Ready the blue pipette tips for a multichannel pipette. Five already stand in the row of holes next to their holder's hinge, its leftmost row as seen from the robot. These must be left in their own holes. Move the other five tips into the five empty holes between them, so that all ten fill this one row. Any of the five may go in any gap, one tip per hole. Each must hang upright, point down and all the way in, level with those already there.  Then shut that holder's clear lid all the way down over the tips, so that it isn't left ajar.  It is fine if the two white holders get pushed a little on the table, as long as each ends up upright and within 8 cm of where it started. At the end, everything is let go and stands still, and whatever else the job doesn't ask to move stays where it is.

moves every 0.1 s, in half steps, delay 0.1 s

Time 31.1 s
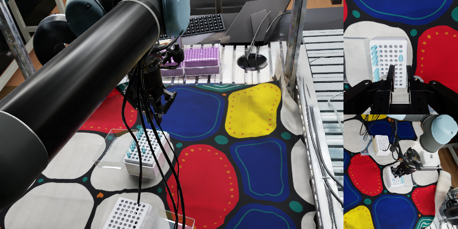C542 R469654416500600500406500533020

hold
R496504502
R496504502
R496504502
R496504502
R497504500
hold
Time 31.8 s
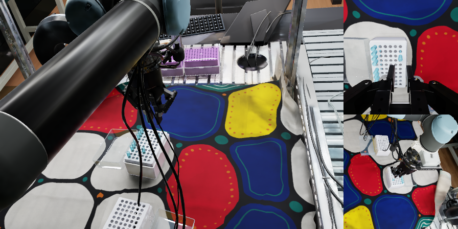C542 R469653417500600500406500533020

hold
hold
hold
hold
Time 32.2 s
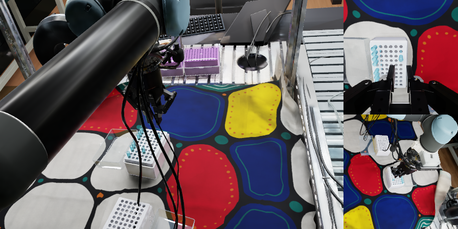C542 R469654417500600500406500533020

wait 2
R502510501
R502522501
R502534501
R502542501
R502536501
R502538501
